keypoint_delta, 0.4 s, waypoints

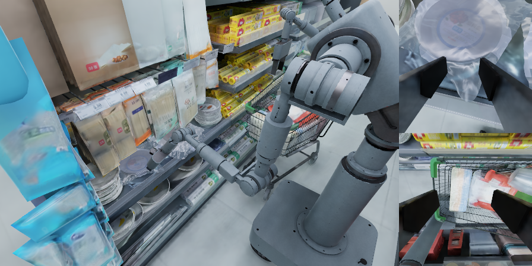R 484 516 1307, -1 100 2, 65 -1 76, 88. L -242 810 778, -48 83 28, 50 0 87, 53. Camera 850, 0 61 79, 100 0 0

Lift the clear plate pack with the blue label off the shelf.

R500500500503500503497500496 L499518507495499492503499505
